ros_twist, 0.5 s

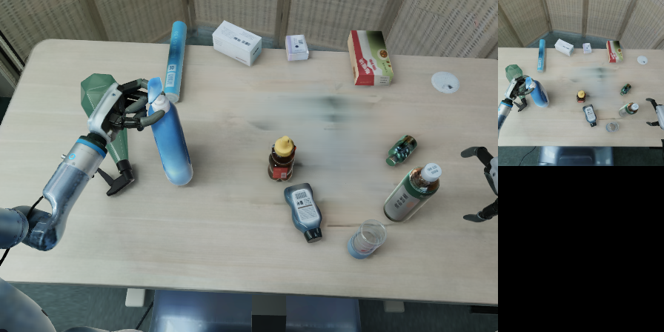R 339 -358 195, 26 62 -74, 93 6 37, 102, tips -50 64 131, -57 155 130, -60 81 85, -71 68 75, -75 71 47. L 447 221 246, 16 -98 15, 99 16 2, 31, tips -11 92 118, 4 121 138, 8 93 80, 28 73 79, 50 83 86. Camera 13 23 848, 46 3 -89, 7 -100 0

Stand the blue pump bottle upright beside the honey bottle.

right_twist: {linear: {x: 0.000, y: 0.000, z: 0.000}, angular: {x: 0.00, y: 0.00, z: 0.00}}
right_gripper: {position: 0.102}
right_thumb: {thumb_x: 0.000, thumb_y: 0.000, thumb_z: 0.000}
right_index: {index_x: 0.000, index_y: 0.000, index_z: 0.000}
right_middle: {middle_x: 0.000, middle_y: 0.000, middle_z: 0.000}
right_ring: {ring_x: 0.000, ring_y: 0.000, ring_z: 0.000}
right_little: {little_x: 0.000, little_y: 0.000, little_z: 0.000}
left_twist: {linear: {x: 0.016, y: -0.001, z: -0.023}, angular: {x: 0.00, y: 0.02, z: 0.03}}
left_gripper: {position: 0.000}
left_thumb: {thumb_x: 0.000, thumb_y: 0.000, thumb_z: 0.000}
left_index: {index_x: 0.000, index_y: 0.000, index_z: 0.000}
left_middle: {middle_x: 0.000, middle_y: 0.000, middle_z: 0.000}
left_ring: {ring_x: 0.000, ring_y: 0.000, ring_z: 0.000}
left_little: {little_x: 0.000, little_y: 0.000, little_z: 0.000}
